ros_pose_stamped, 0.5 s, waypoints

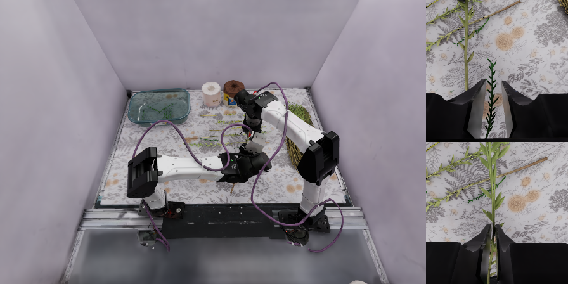R 337 -66 146, 37 -11 -92, -24 -97 2, 6. L 206 -57 145, 77 -27 -57, -35 -94 -2, 22. Camera -145 41 850, 51 7 -86, 9 -100 -3
right_pose: {position: {x: 0.3374, y: -0.0663, z: 0.1463}, orientation: {x: 0.973, y: -0.117, z: 0.195, w: 0.031}}
right_gripper: {position: 0.0063}
left_pose: {position: {x: 0.2058, y: -0.0572, z: 0.1455}, orientation: {x: 0.872, y: -0.160, z: 0.458, w: 0.073}}
left_gripper: {position: 0.0221}

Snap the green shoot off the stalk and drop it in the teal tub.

right_pose: {position: {x: 0.3378, y: -0.0666, z: 0.1469}, orientation: {x: 0.973, y: -0.119, z: 0.196, w: 0.032}}
right_gripper: {position: 0.0000}
left_pose: {position: {x: 0.2054, y: -0.0564, z: 0.1460}, orientation: {x: 0.872, y: -0.160, z: 0.457, w: 0.074}}
left_gripper: {position: 0.0000}
